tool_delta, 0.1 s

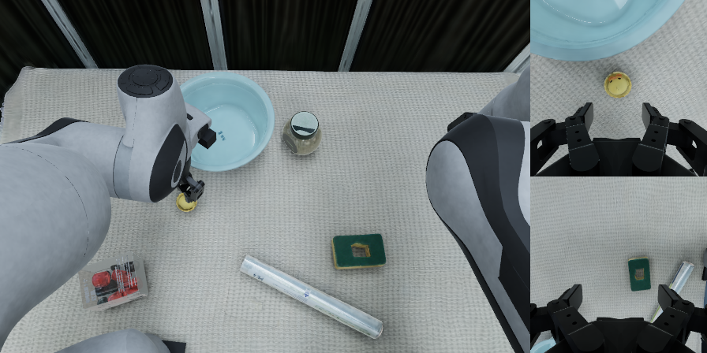R 280 540 198, 2 100 3, -7 3 -100, 85. L -175 740 259, -7 99 -11, 81 -1 -58, 55. Camera 853, 1 93 36, 100 -1 0

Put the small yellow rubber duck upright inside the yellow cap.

done
